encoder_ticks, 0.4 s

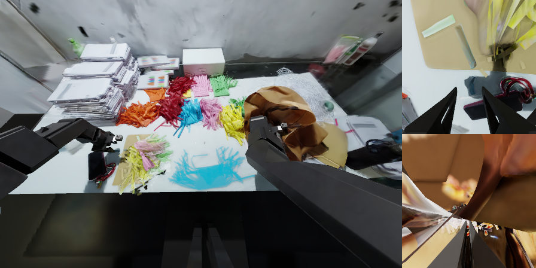R joints -37 -2 -35 -34 -37 -64 -30, 538 -430 26, -8 -83 -55, -100 10 0, 4. L joints 36 -54 -56 51 -18 -62 5, 467 526 44, 2 -4 -100, -99 -13 -1, 50. Torso joints 23. Base. Camera 218 27 641, 49 0 -87, 0 -100 0
1629,2025,1651,1662,1632,1324,1711,4,2461,1429,1406,2626,1849,1347,2104,50,23,0,0,2048

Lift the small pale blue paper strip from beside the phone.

1628,2022,1652,1661,1632,1323,1713,0,2460,1441,1406,2603,1848,1359,2109,50,23,0,0,2048
